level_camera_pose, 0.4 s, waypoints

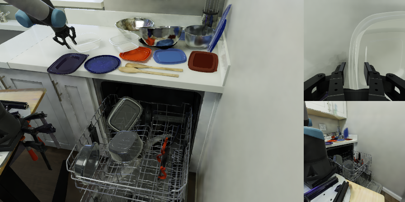R -477 482 1091, 25 95 19, 75 -31 58, 30. Camera 521, 0 65 76, 100 1 0
R381620523525595519575469558030

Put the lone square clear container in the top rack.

R381619523525595519575469558000
